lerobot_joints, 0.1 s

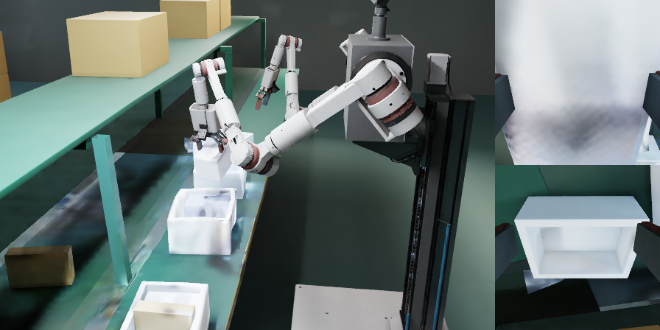R joints 140 -72 -40 -102 -23 129 129, 480 -701 278, 29 -10 -95, 28 96 -1, 78. L joints -140 -103 139 -82 -46 108 -145, 567 -20 276, -6 -29 -95, 98 -21 0, 67. Torso joints 601. Base. Camera 212 1669 872, 13 -93 -34, -99 -14 0
{"right_j1.pos": 139.9, "right_j2.pos": -72.2, "right_j3.pos": -40.5, "right_j4.pos": -101.8, "right_j5.pos": -23.0, "right_j6.pos": 129.2, "right_j7.pos": 128.8, "right_grip.pos": 100, "left_j1.pos": -139.6, "left_j2.pos": -102.7, "left_j3.pos": 138.6, "left_j4.pos": -82.5, "left_j5.pos": -45.7, "left_j6.pos": 107.7, "left_j7.pos": -144.7, "left_grip.pos": 86, "t1.pos": 601.0, "forward.pos": 0.0, "left.pos": 0.0, "turn_left.pos": 0.0}

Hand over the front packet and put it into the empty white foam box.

{"right_j1.pos": 139.9, "right_j2.pos": -72.4, "right_j3.pos": -40.5, "right_j4.pos": -101.8, "right_j5.pos": -22.7, "right_j6.pos": 129.2, "right_j7.pos": 128.8, "right_grip.pos": 100, "left_j1.pos": -139.6, "left_j2.pos": -102.7, "left_j3.pos": 138.6, "left_j4.pos": -82.5, "left_j5.pos": -45.7, "left_j6.pos": 107.7, "left_j7.pos": -144.7, "left_grip.pos": 34, "t1.pos": 601.0, "forward.pos": 0.0, "left.pos": 0.0, "turn_left.pos": 0.0}
